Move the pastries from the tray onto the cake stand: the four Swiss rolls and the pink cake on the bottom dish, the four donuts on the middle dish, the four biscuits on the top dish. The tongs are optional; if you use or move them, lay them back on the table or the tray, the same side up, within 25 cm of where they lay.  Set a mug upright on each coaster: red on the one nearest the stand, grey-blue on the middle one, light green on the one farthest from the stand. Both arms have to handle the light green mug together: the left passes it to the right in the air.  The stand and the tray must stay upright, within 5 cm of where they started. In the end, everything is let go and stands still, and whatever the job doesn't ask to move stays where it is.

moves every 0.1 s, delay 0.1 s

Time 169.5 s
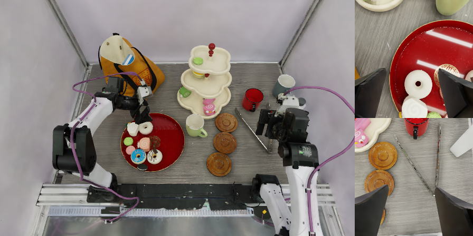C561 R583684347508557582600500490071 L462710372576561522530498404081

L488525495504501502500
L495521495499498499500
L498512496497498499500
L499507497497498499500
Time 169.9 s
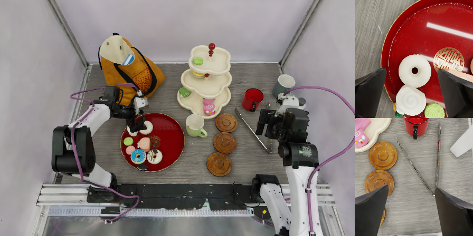C561 R583684347508557582600500490071 L459718370575562523528501404081

L499502499497498499500
L499501498497498499500
L499502496496498499500
L499502495496498499500
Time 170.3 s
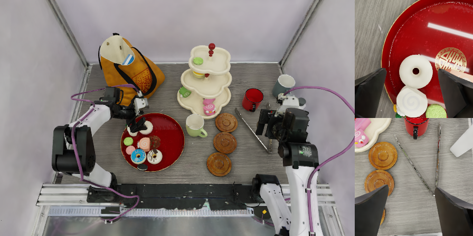C561 R583684347508557582600500490071 L459718370575562524529502404081

L499502495496498499500
L499501496496499499500
L500501497
L500500497
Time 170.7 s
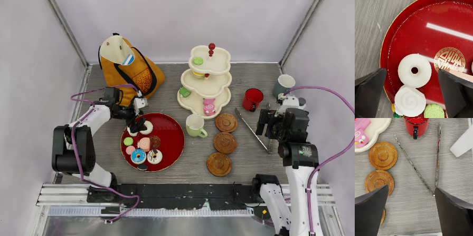C561 R583684347508557582600500490071 L459719370575562523530499405081

L501499498
L501498499
L501497501
L501497502
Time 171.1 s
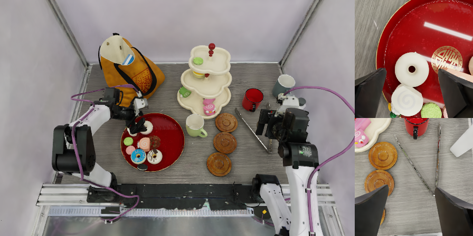C561 R583684347508557582600500490071 L459719369575563522530497405081

L501497502
L501497503
L501497503
L502505504
L504514505503501500500
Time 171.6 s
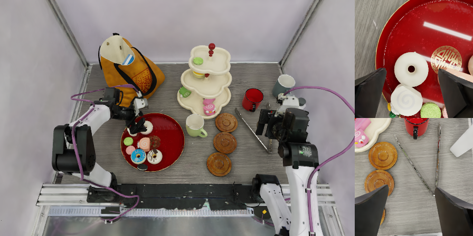C561 R583684347508557582600500490071 L459719369575563522530497405081

L504523504503501500500
L504529503503501500500
L503532501
L502531502
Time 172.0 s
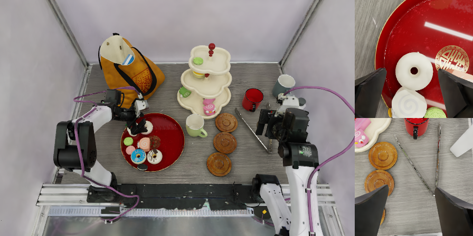C561 R583684347508557582600500490071 L459726370575563522530497405081

L502528501
L502525498502501500500
L502517497
L502510498
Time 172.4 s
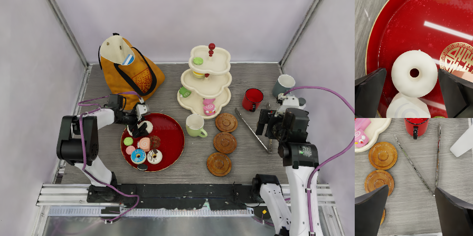C561 R583684347508557582600500490071 L459733370575563522530497405081

L503505498
L503504497
L503505496
L502505495
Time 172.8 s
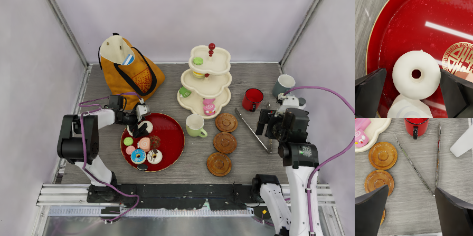C561 R583684347508557582600500490071 L459734371575562523530498405081

L502504495
L502502497
hold
hold
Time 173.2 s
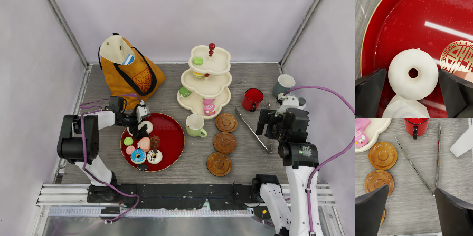C561 R583684347508557582600500490071 L459735370575562523530498405081

hold
hold
hold
hold
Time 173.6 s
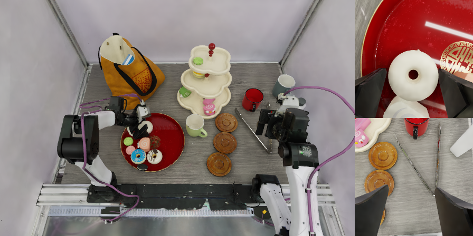C561 R583684347508557582600500490071 L459735370575562522530498405081

hold
L500500500500500500466
L500499500500500500466
L500499500500500500474
L500499500500500500487
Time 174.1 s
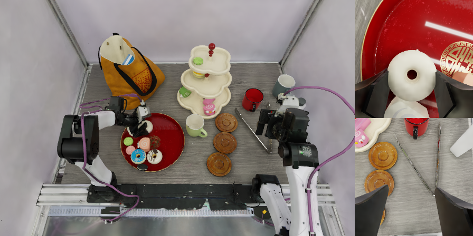C561 R583684347508557582600500490071 L459735370575562522530498405061

L500499500500500499487
L499499500500500499487
L500490498499500499490
L499482497498500500490
L499472495497500500490
L499462496498500500490
L501452496497499499490
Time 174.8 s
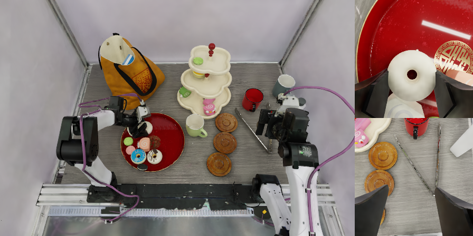C561 R583684347508557582600500490071 L459732368575563520530495405061

L503449492495497499490
L515444511498486495490
L526441530503475492490
L537440543507463488490
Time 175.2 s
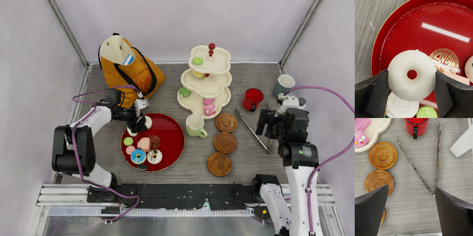C561 R583684347508557582600500490071 L463716368576561524535493407061

L541439554510454486490
L540448547510452488490
L537458539508453490490
L532468530506456494490
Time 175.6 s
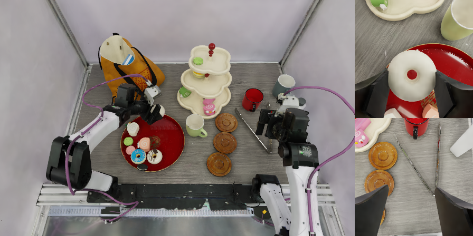C561 R583684347508557582600500490071 L480704376569553550561495421061

L528472525505459497490
L527471523506460499490
L530467525506461500490
L533469527507460500490
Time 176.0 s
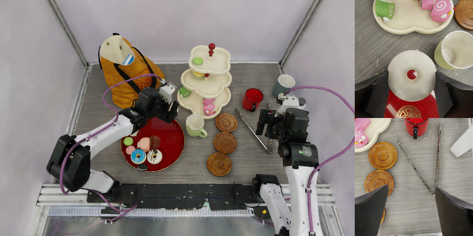C561 R583684347508557582600500490071 L495699376554553566579497438061

L534471527506459501490
L535474530508457500490
L536475533510456500490
L536479533510461500490
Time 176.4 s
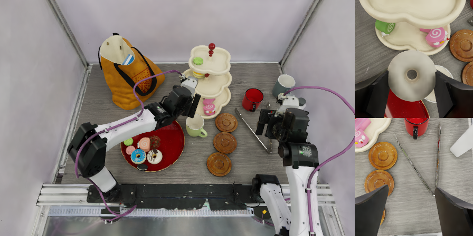C561 R583684347508557582600500490071 L514694380533552579592500461061

L536483532510466500490
L529487530509472501490
L524490529508476501490
L519493534507484500490
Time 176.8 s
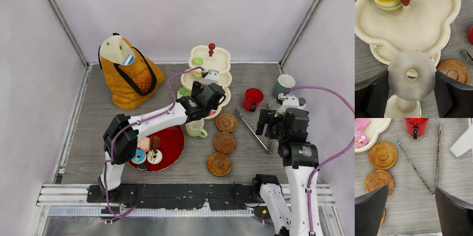C561 R583684347508557582600500490071 L531692388516547587598502481061

L517494539507491498490
L507499542506494498490
L501501544505494499490
L495502542505494498490
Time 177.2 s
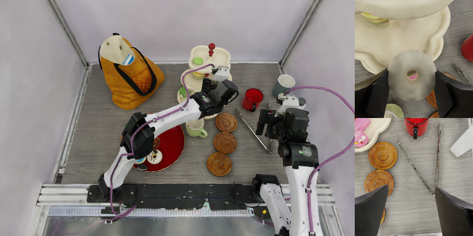C561 R583684347508557582600500490071 L538695395514546588599501484061

L495502538506494497490
L493507527505494499490
L493513521504495500490
L493512517504495501490
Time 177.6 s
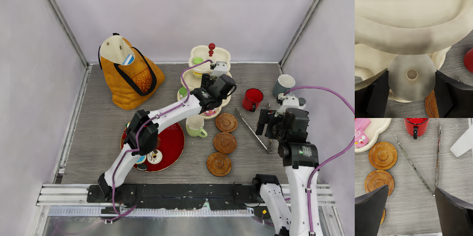C561 R583684347508557582600500490071 L538696402514544589599498486061

L492511514503495502490
L492511512502495503490
L491511512502495503490
L491510512502495503490
